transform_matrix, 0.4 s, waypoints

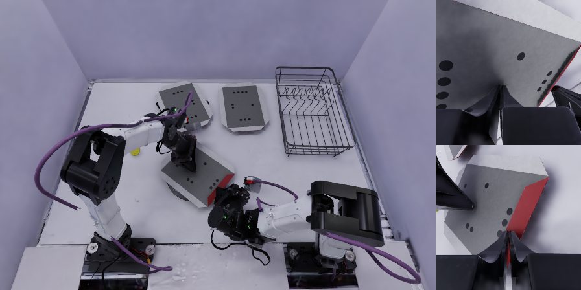R 189 7 51, 92 17 -35, -8 -80 -60, 0. L 273 104 42, 2 -48 -88, -20 -86 47, 0. Camera -129 14 855, 52 1 -85, 3 -100 1
right matrix: 0.379 -0.082 0.922 0.189 -0.580 -0.797 0.167 0.007 0.721 -0.598 -0.350 0.051; gripper: 0.000
left matrix: 0.980 -0.197 0.016 0.273 -0.165 -0.861 -0.482 0.104 0.109 0.470 -0.876 0.042; gripper: 0.000

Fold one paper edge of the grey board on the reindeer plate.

right matrix: 0.479 -0.092 0.873 0.188 -0.607 -0.753 0.254 0.023 0.634 -0.652 -0.417 0.048
left matrix: 0.979 -0.205 -0.015 0.263 -0.194 -0.898 -0.396 0.120 0.068 0.390 -0.918 0.019
